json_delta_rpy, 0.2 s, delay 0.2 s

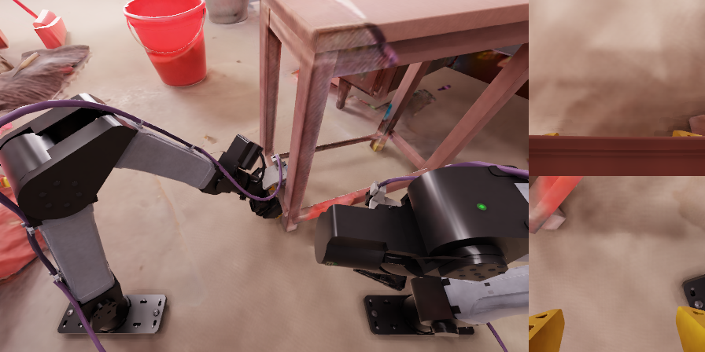R 73 -153 154, 34 4 -94, -36 -92 -17, 70. L 279 -34 25, 17 -68 -71, -96 -27 3, 69. Camera -87 0 563, 63 0 -77, 0 -100 0

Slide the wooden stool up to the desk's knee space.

{"left": {"position": {"x": 0.9, "y": -3.6, "z": -0.8}, "rotation": {"roll": -0.6, "pitch": 0.2, "yaw": 0.6}, "grip": 0.75}}
